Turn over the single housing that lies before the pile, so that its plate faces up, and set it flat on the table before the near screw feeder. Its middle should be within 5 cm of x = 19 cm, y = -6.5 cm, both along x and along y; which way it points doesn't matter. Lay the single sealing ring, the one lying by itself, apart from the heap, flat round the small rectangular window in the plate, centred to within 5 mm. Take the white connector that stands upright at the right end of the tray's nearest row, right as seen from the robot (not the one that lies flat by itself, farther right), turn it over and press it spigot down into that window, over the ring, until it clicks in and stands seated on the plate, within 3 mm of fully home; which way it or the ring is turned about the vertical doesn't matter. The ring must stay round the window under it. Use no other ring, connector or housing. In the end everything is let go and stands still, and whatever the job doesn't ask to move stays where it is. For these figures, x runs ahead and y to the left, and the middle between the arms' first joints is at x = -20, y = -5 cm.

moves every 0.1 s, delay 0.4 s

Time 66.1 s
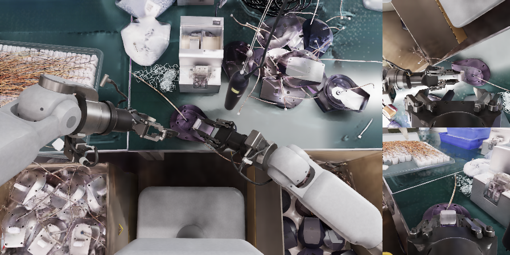C578 R501728302426550546553501585029e625687208 L486690290561579509429549551087e402573227

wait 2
R500501501
R500502500
R500503500
R500504500
R500504500499500500523e503495504
R500503499499500500523e503494504
R502501500500500499518
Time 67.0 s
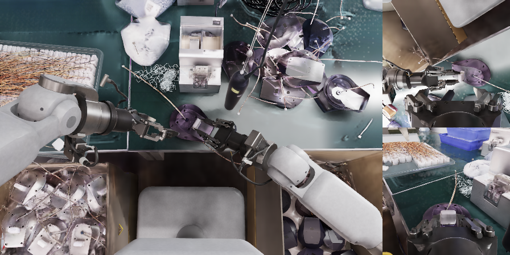C578 R501727302426549546553500585029e625687208 L486690290561579509429549551087e402573227

R501501500500500499505
hold
hold
hold
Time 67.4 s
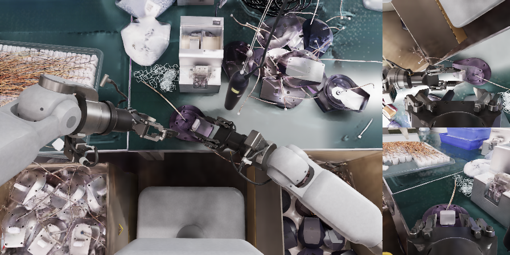C578 R501728302426549546553501585047e626686209 L486690290561579509429549551087e402573227

R502498498
R504495497
R509489495
R513483493
R515479491
